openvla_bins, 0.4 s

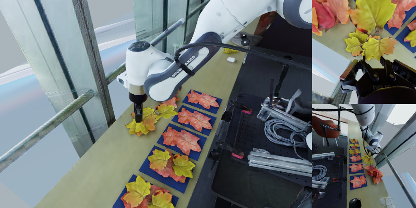R -81 54 822, -8 69 72, 11 72 -68, 57. Camera 682, 0 -73 -68

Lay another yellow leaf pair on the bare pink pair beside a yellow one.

159 136 128 133 168 171 105
